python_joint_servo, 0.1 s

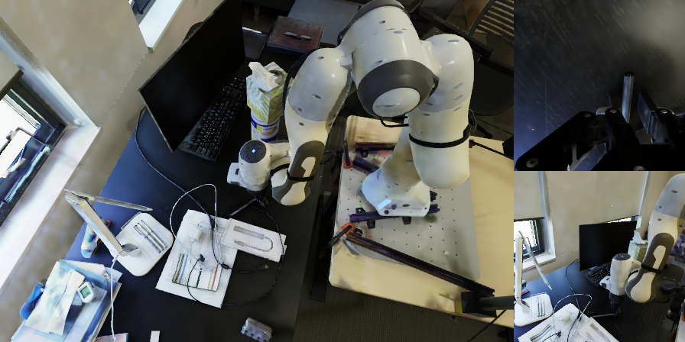R joints 9 27 2 -145 -8 170 -27, 420 93 16, -4 -3 -100, -74 68 1, 23. Camera 340 475 1015, 10 -44 -89, -98 -22 0
arm.servo_j([0.164, 0.467, 0.038, -2.524, -0.139, 2.961, -0.474])
arm.gripper.move(0.023)

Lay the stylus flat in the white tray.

arm.servo_j([0.191, 0.476, 0.016, -2.511, -0.141, 2.959, -0.446])
arm.gripper.move(0.000)
